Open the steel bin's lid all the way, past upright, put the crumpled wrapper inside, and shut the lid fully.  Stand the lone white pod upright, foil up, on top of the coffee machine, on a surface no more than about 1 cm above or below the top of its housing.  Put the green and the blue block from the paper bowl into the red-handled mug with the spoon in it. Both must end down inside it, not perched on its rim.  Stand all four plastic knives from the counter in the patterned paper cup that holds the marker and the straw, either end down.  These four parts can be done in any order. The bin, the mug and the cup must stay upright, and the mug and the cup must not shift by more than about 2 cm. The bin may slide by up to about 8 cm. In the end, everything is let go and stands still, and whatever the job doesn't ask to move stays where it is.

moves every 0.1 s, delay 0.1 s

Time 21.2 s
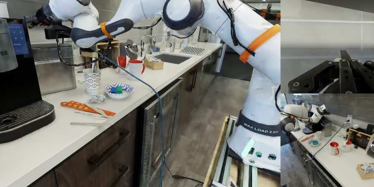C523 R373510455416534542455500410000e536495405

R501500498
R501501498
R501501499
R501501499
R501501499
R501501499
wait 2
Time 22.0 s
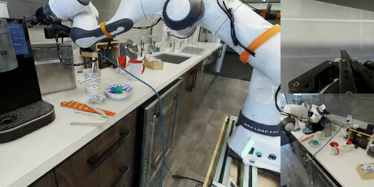C523 R372509454416534542456499410000e536495405

hold
hold
hold
hold
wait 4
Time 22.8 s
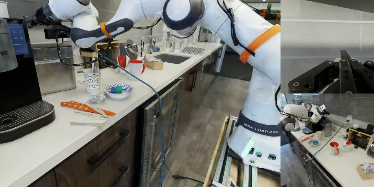C523 R373510454416534542456500410000e536495405

hold
hold
hold
hold
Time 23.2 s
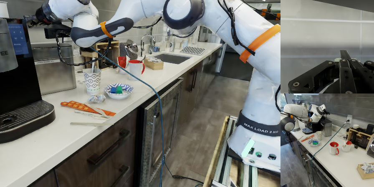C523 R373510454416534542456500410000e536494405

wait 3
R507502495499502499500
R513504489499504498500
R531508475498507496500
R546510462497509495500
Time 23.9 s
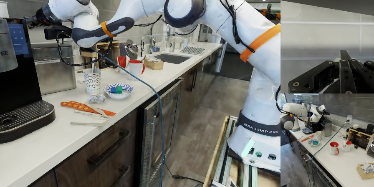C523 R374511453417535543454499411000e538490404

R562513452496512493500
R575515447495514491500
R579520444495514490500
R580527441496513490500
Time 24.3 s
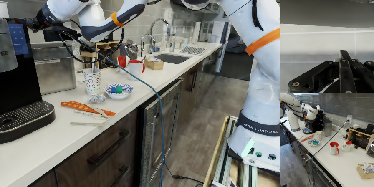C523 R388514440425542552442497419000e546470393

R570538445497511491500
R560546450498509493500
R541548463499505495500
R525548474500502496500
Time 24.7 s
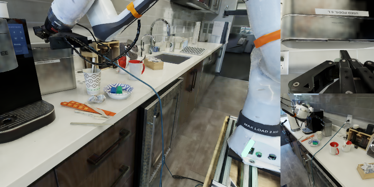C523 R407526427436549559432498427000e556457385

R506536489
R491524500
R479512507502497500500
R471508509502497501500
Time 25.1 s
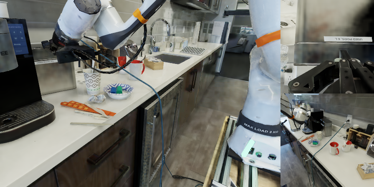C523 R412534428439552560430500429000e556456384

R466505507501496501500
R465505505501495501500
R466505502501494501500
R468505500501494500500
